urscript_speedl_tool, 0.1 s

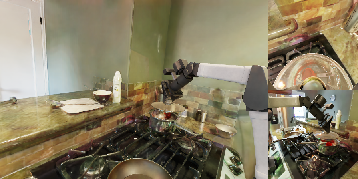R 210 200 722, -33 67 67, 90 0 44, 53. Camera 432, 2 20 98, 100 -8 0

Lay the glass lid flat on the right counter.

speedl(in_tool([-0.001, -0.001, -0.005, 0.00, 0.00, 0.00]), a=5)
rq_move(213)
